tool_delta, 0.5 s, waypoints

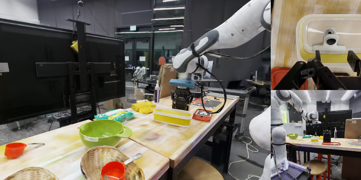R 283 264 854, -3 100 3, -87 -4 49, 54. Camera 361, 0 18 98, 100 -1 0

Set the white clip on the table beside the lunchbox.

R512506504506502499499
